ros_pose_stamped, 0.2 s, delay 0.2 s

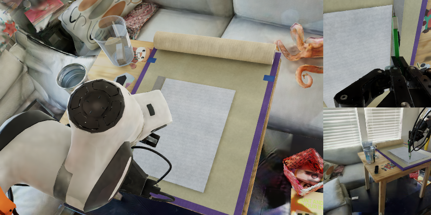R 444 61 136, 35 21 -91, 27 91 31, 7. Camera 151 -179 724, 51 26 -82, 13 -97 -22
pose: {position: {x: 0.4437, y: 0.0609, z: 0.1362}, orientation: {x: 0.160, y: 0.965, z: 0.134, w: 0.157}}
gripper: {position: 0.0072}

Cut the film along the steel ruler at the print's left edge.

pose: {position: {x: 0.4414, y: 0.0651, z: 0.1420}, orientation: {x: 0.155, y: 0.969, z: 0.132, w: 0.142}}
gripper: {position: 0.0001}
